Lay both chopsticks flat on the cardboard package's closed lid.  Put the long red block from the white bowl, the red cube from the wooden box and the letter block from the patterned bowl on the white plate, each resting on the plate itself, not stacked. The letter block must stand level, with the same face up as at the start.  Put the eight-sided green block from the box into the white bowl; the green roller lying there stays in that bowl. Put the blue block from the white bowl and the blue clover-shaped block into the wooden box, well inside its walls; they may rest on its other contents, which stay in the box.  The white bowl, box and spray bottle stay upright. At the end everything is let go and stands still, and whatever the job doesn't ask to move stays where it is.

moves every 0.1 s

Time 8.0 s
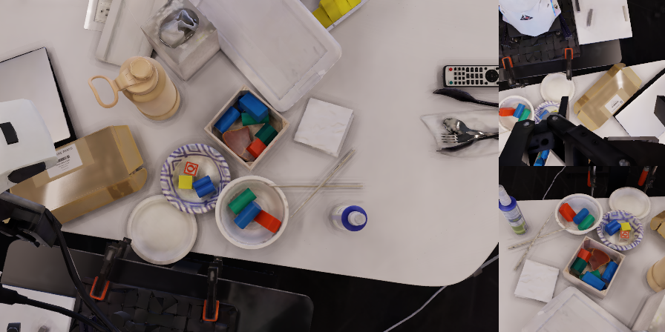C585 R429655243484594469405494532088e445585145

R506506502500501500460
R512512503500501499460
R522522506500502498460
R531530508500502497460
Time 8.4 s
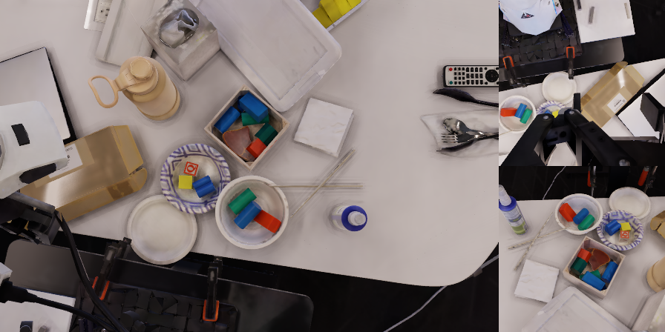C585 R432658244484594470406495533060e446585145

R527525507500501498461
R529527508499501498470
R531528509500502498480
R536532511500502497489
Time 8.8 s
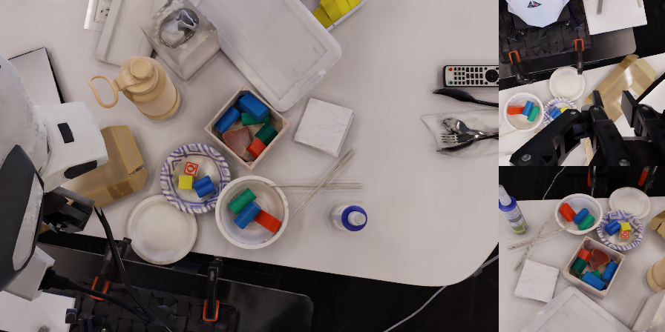C585 R439666246486594470407497536026e446584148

R528525508
R529527508499501498500
R531528509499501498500
R536532510500502497500
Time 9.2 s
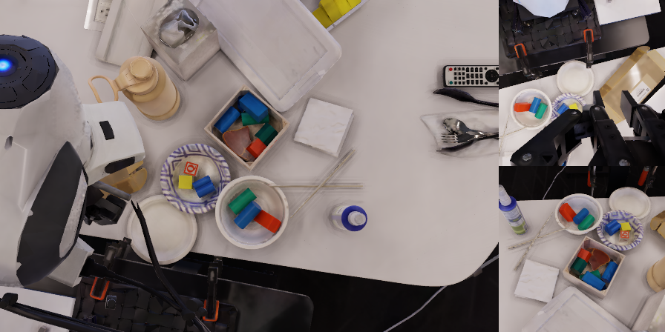C585 R447674248487594470407499538025e446583152

R531528508
R532529508499501498500
R533530508499501498500
R537533510499502497500
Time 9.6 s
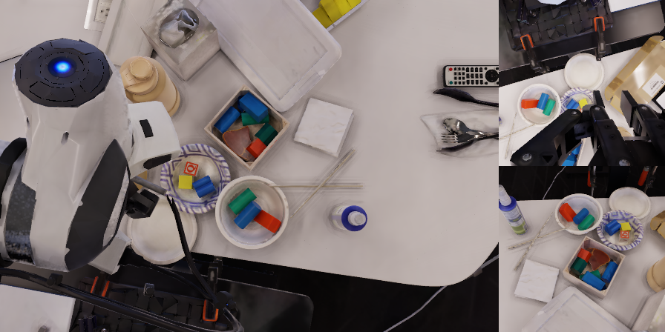C585 R455683250488595470408501540025e447582157

R531528508
R532529508
R533531509499501498500
R537534510499502497500
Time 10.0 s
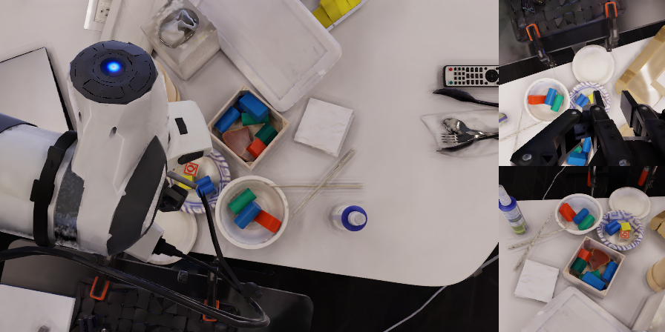C585 R464691253489595470410503543025e448581164

R531528508
R532529508
R534531509499501498500
R538533510499501497500
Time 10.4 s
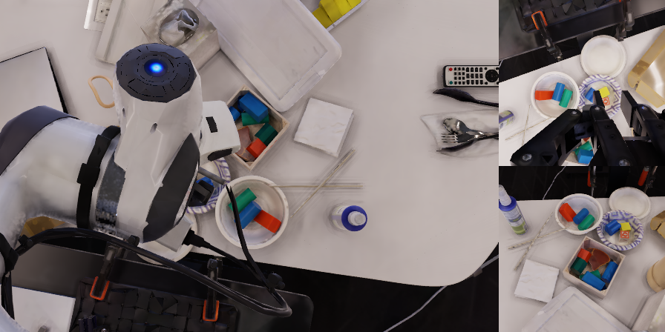C585 R472700255490595470411505545025e451580172

R532528508
R532529509498501498500
R534530510499501498500
R539532512499502497500
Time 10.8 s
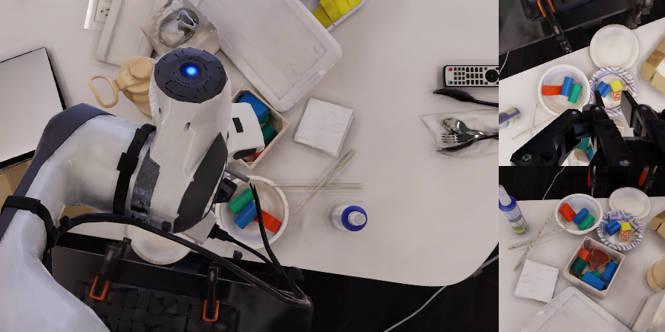C585 R480709256491595470412507547025e454581180

R534527511
R535528511498501498500
R536530512498501498500
R539533513498501497500
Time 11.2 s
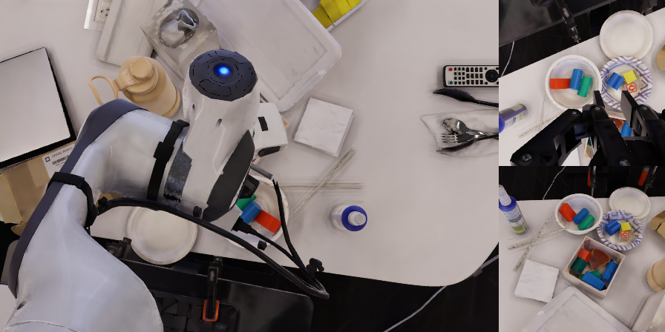C585 R487716258492595469413509549025e457582187

R534528512
R534530512498501498500
R536531512498501498500
R540534513498502498500
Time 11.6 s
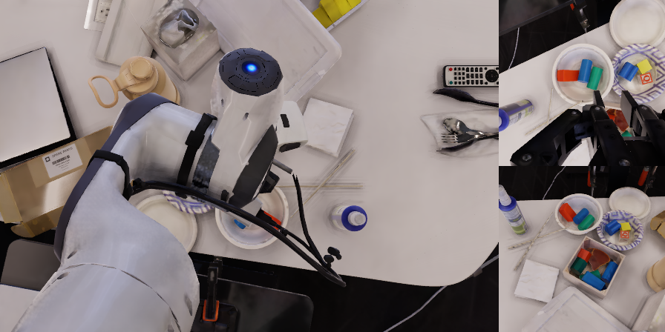C585 R496725261494595468415512551025e462585198

R535529511
R536531511499501498500
R537532512499501497500
R540534513499501497500
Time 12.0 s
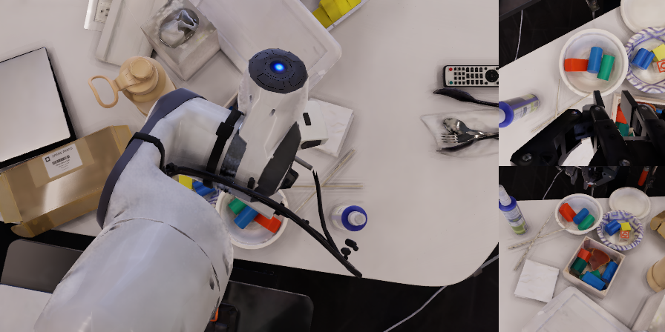C585 R505734263495595468417513554025e467590207

R534529511
R535531511498501498500
R537532511498501498500
R540535512498501497500
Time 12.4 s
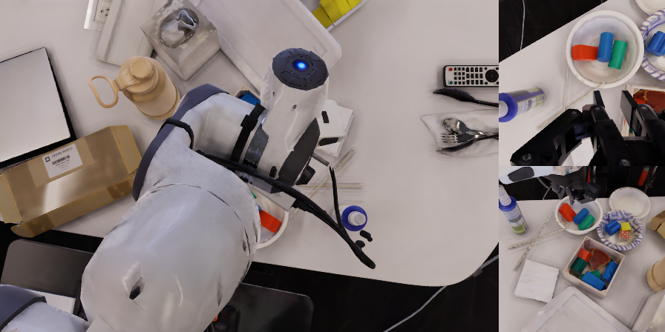C585 R512741265495594467418515555025e471595214

R535530511498500497500
R536532511498500497500
R537533512499501498500
R541536513499502497500
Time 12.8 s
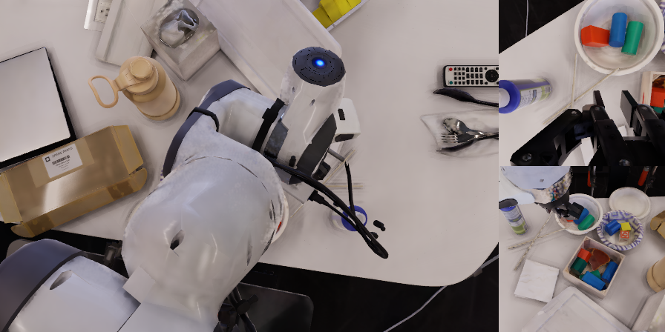C585 R520750267497594466419518557025e475601221

R536530511
R536532511499501498500
R537533512499501498500
R540536513499501498500
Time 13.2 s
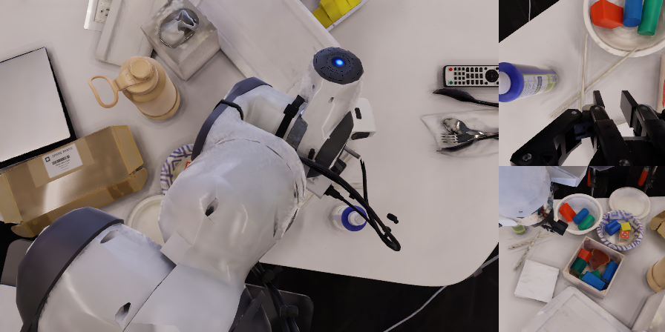C585 R530759270498594465422520559025e481610228

R534531512
R534531511499501498500
R532530511
R530527511499501498500
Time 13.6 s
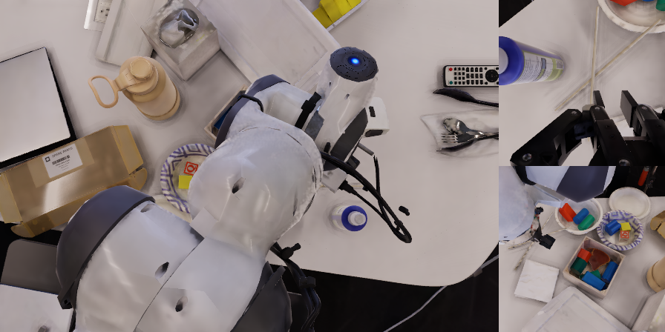C585 R537768271499593464423522560025e485619233

R528525511
R524520509
R520517508499501499500
R517513507
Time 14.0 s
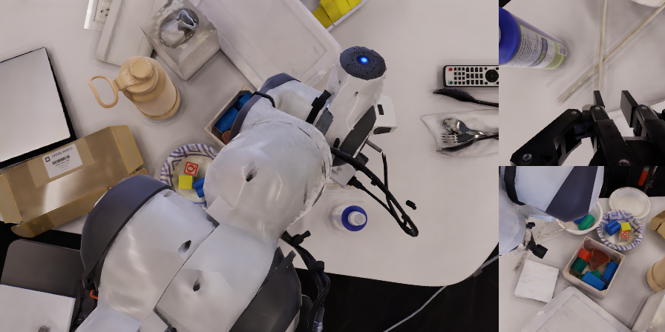C585 R543773273501593463424524560025e488626235

R515511506
R514509505
R513509503499502500500
R512508503
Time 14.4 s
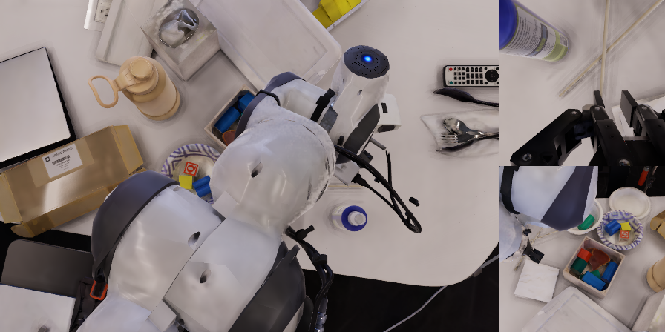C585 R545776275501593464424525560025e489629236

R511508502
R509505502
R506503501
R505501501
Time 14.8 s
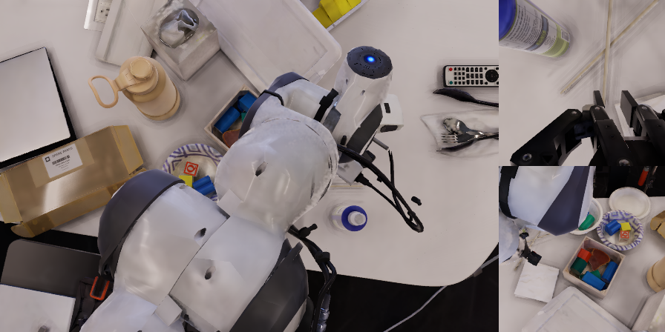C585 R547778275502593464424525560025e490631237

R504500501
R503500501
R503500500
R503501500
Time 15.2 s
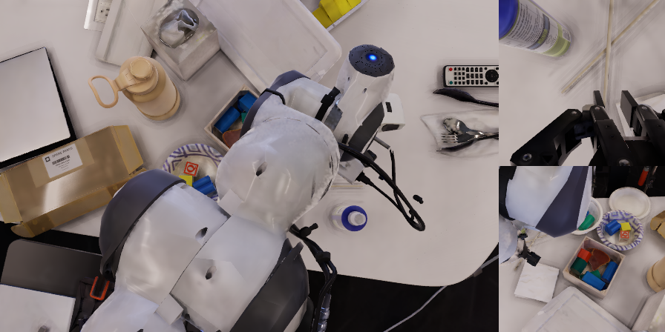C585 R548777275501593463424525560025e490631237

hold
hold
hold
R498500501
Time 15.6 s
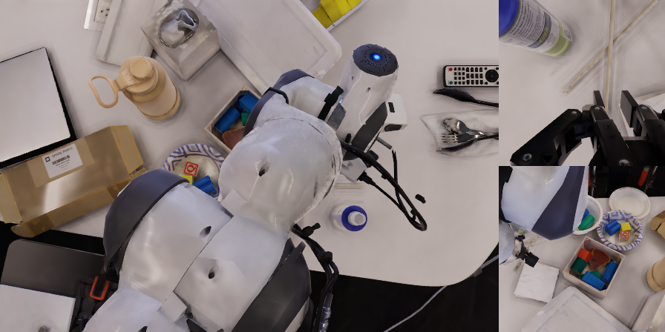C585 R548778275501593462425525561025e490632237

R498499501
R498499501
R498499500
R498499500
R498499500
R498501499500500501495
R497504498500500501495
R497509497
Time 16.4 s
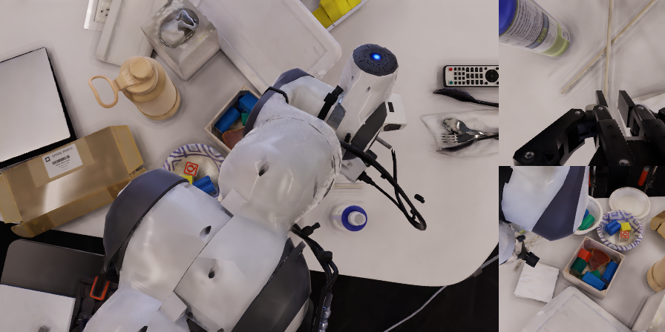C585 R548778275500593462425525561020e490633237

R497513495
R498518493
R500520493
R502520494
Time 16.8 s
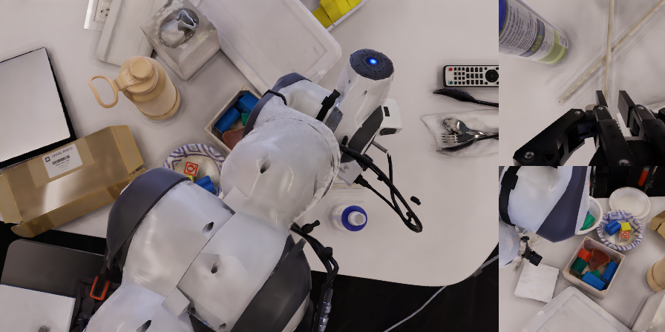C585 R546782273499592461424525561020e491634238

R503518496
R504516498
R505514499
R505511501
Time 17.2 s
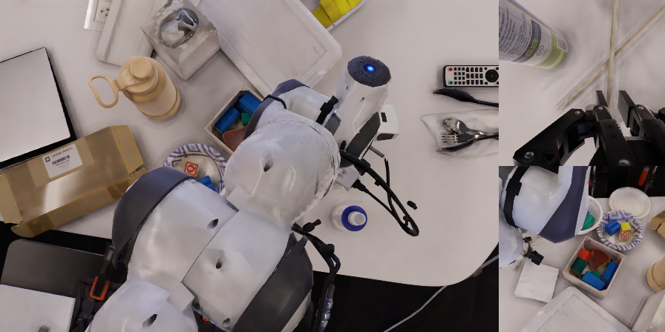C585 R546785271499592460424525561020e491637238

R504510500
R503510499
R502509499
R502508499
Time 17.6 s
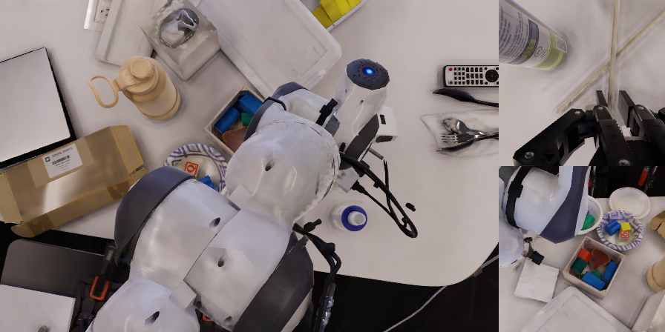C585 R546787270499592460424525561020e492638238

R502506500
R502505500
R502504501
R502504501
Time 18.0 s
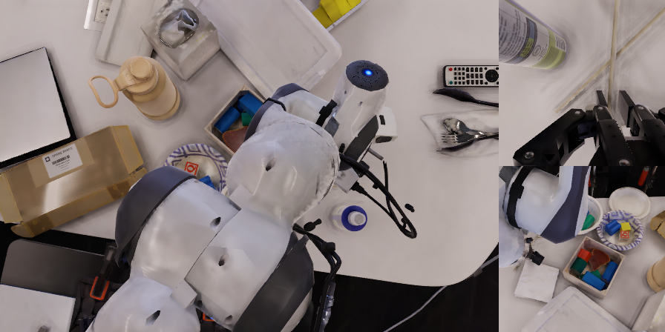C585 R546788270499592461424525561020e492638239

R502503500
R500502499
hold
hold
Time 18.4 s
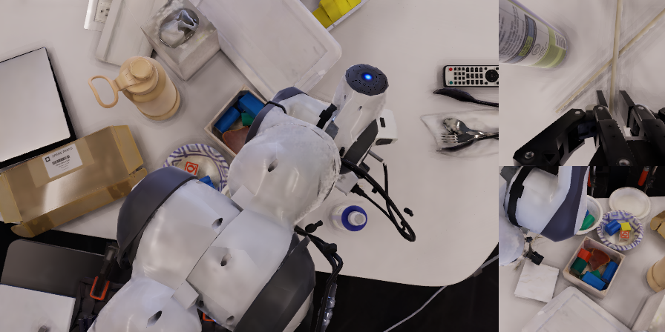C585 R547789270500593463425524561020e492638238

hold
hold
hold
hold
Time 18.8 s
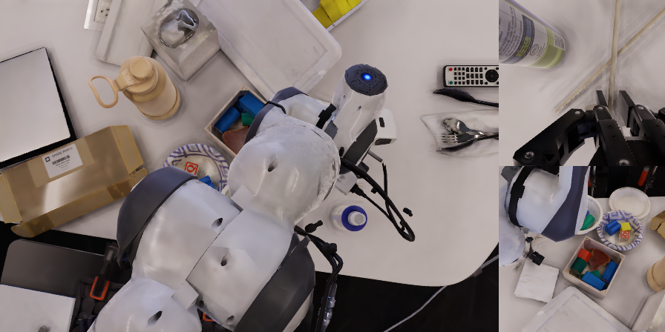C585 R546789270500593463425524561020e492638238

hold
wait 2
R500498500499500500480
R500498500499500500480
R500498500499500500484
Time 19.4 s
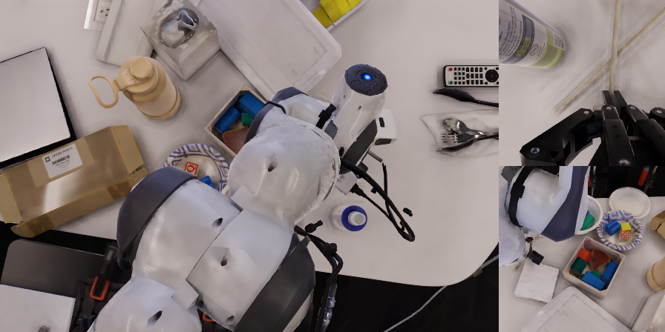C585 R546789270500593463425524561005e492638238

R500498500499500500494
hold
hold
hold
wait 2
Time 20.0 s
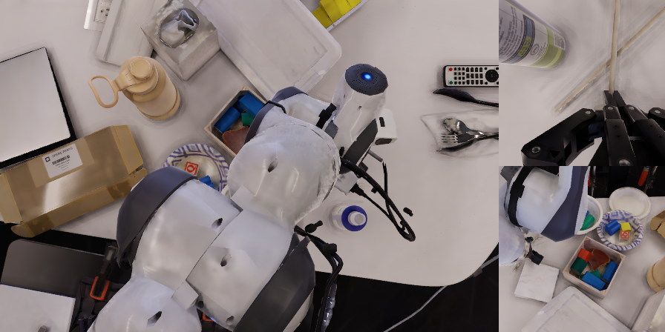C585 R546789270499593463425524561004e492638238

hold
hold
R498492498
R496484497
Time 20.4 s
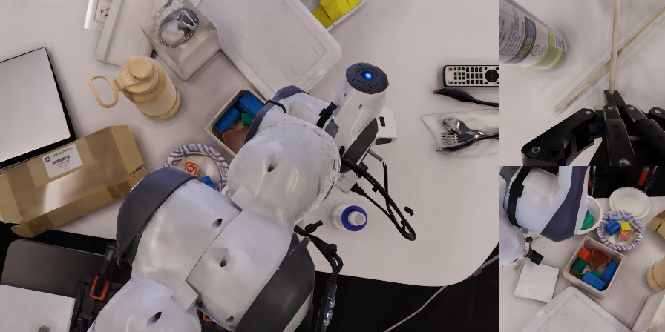C585 R546788270499593462425524561004e492637238

R494472500
R491462501
R475456503502502499496
R461454504503503499496
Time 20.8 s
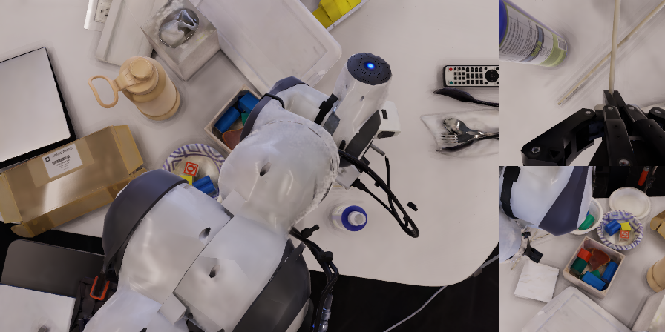C585 R544779273499593463425524562004e489630237

R449465502504505499496
R443476500504505499496
R445486499505506499496
R447495497506506499496
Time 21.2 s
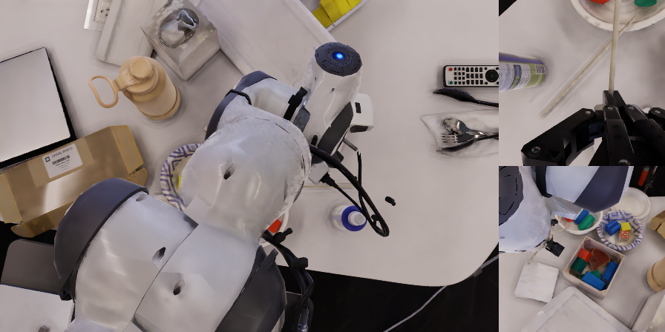C585 R529771275498594465427523565004e483620235

R448499497507506499496
R448500496507506499496
R462500497506505499496
R462498497506505499496
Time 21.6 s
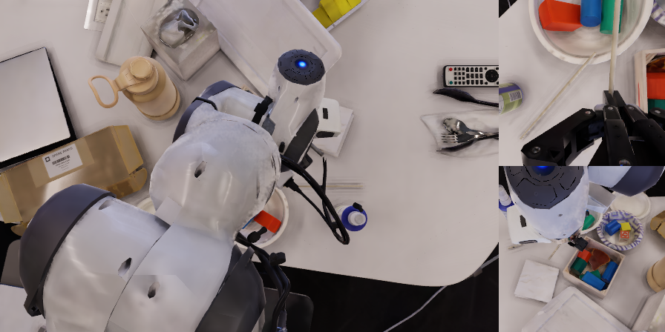C585 R515771274497595468430521568004e478615234

R460498499506506498496
R455498499507506498496
R464498499506505498496
R462498499506505499496
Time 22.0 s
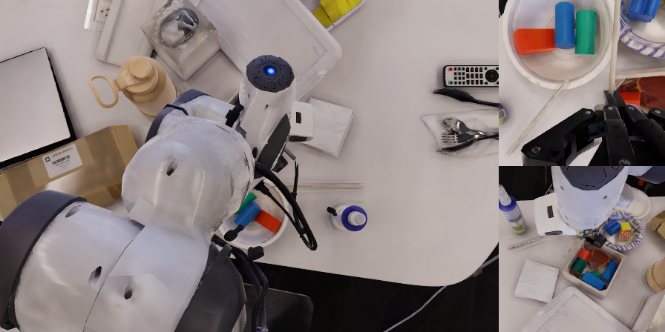C585 R504771275497596471432519571004e473612233

R460498499506506499496
R455498499507507499496
R465498498506506498496
R463498498506505498496
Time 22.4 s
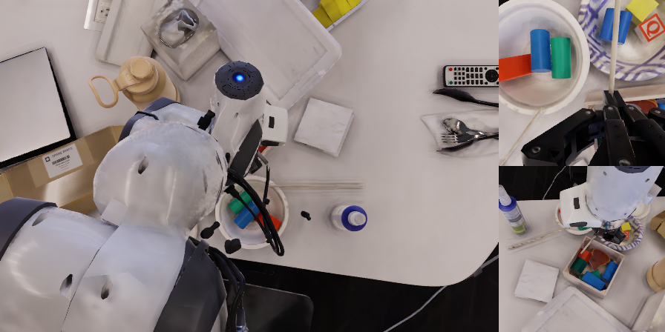C585 R492771275496597475435516574004e469610233

R462497499506506498496
R456498499506506498496
R466497499505505499496
R464497499505505499496
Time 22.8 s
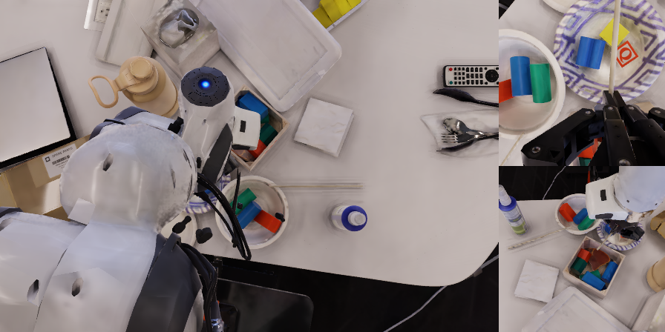C585 R480771275496597478437515576004e464608232

R463497499506506498496
R458498499507507498496
R467498499506506498496
R465498498506506498496
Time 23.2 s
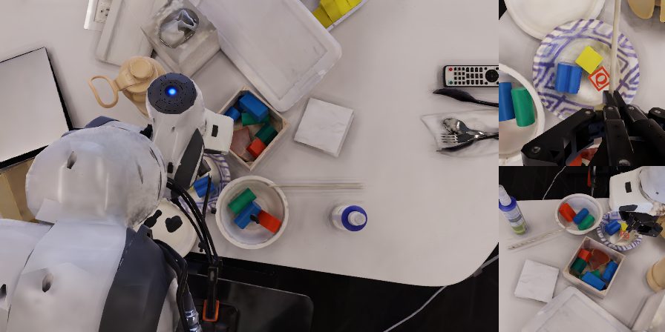C585 R468771275496598481440513579004e459607232

R464497499506506498496
R459497500506507498496
R468497499505505499496
R466497499505505498496
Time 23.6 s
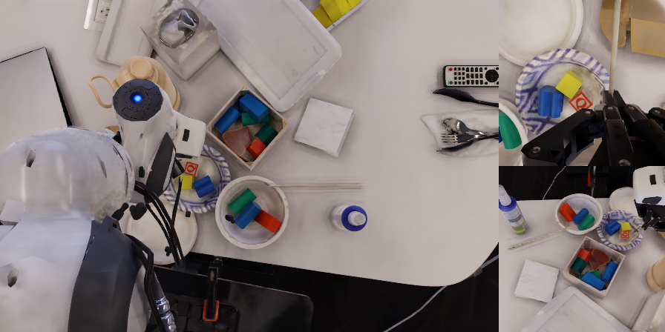C585 R458771275496599484443511581004e454606232

R465497500506506498496
R460498500506507498496
R468498499506506498496
R467498499506506498496
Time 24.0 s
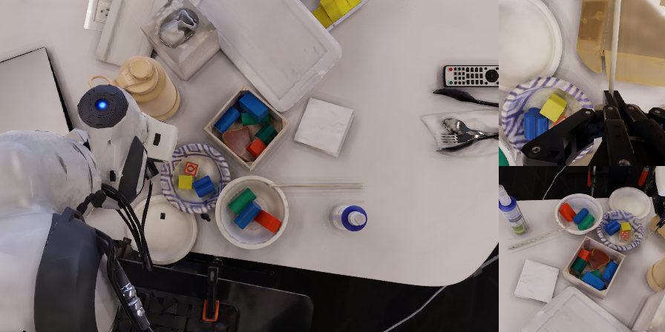C585 R445771275497599488446509584004e447606232

R466497500506506498496
R461497500506506498496
R470497500505505499496
R468498500505506498496
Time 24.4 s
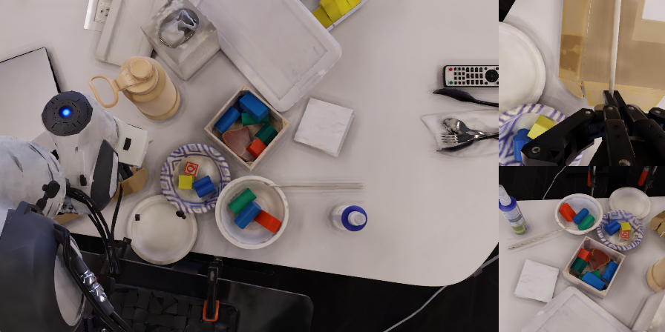C585 R433771275497600491449507586004e440605231

R467499501506506498496
R462500501506507498496
R472501501506505498496
R472505501506505498496
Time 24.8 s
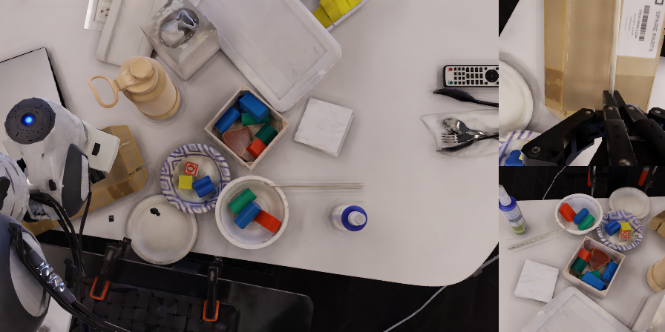C585 R421770275498600494452504588004e433606229

R476509503506506497496
R477512503505506497496
R484512504505505497496
R488516506504504498496
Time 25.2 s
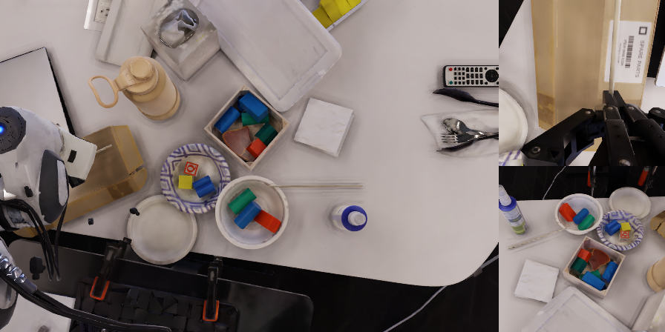C585 R412771273499600496455503589004e427606228

R493518508504504498496
R496519509504504498496
R498518509504503498496
R499518508504503498496
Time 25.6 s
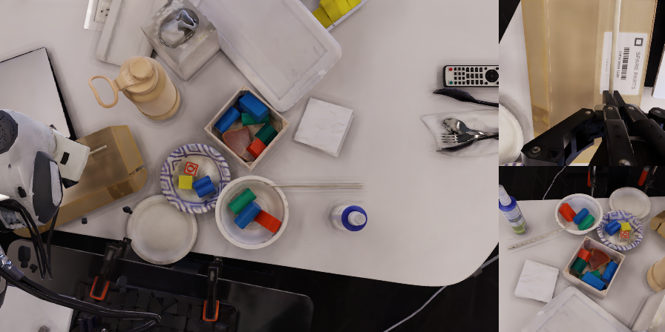C585 R409774273499600497456503590004e424609229

R501518508504503498496
R502517508504502499496
R503515508503502499496
R504515508503502499496
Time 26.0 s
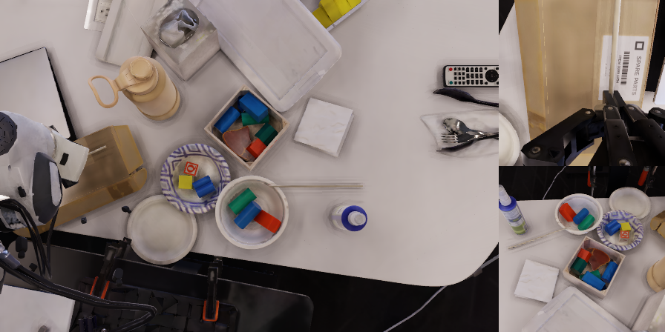C585 R408777274499600497456502590004e422611231

R503515507503502499496
R503513507503502499496
R504511506503502499496
R503509506503502499496
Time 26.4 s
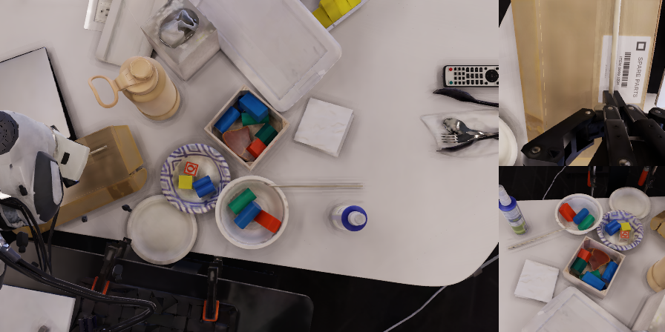C585 R408779274500600497456503590004e422613232

R503508506504502499496
R503507506504502499496
R504507506503502499496
R504507504502502499496
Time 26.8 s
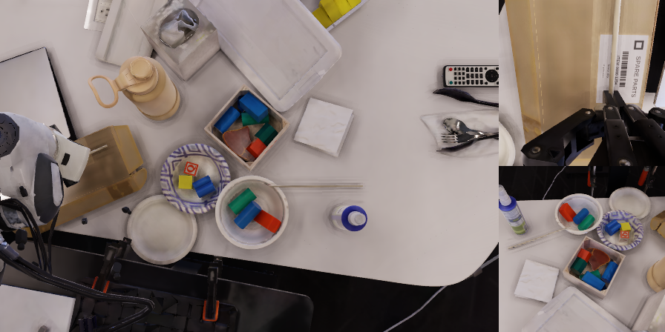C585 R408780275500600499457501591004e421614232

R504505503
R503502503
R501500502
hold
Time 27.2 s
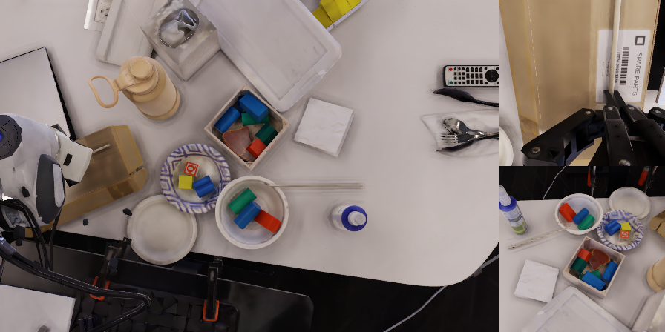C585 R409781276500600500458500591004e420615233

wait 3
R501499499
hold
hold
R500499499
R500499499
R500499499500499500521
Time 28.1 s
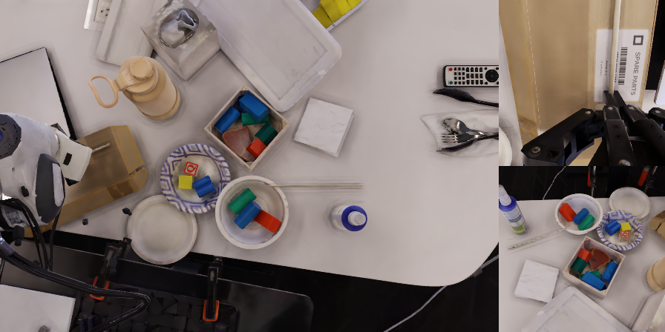C585 R409781276501600500458500591005e420615233

R500499499500499500521
R500499499500499500519
R500499499500499500510
R500499499
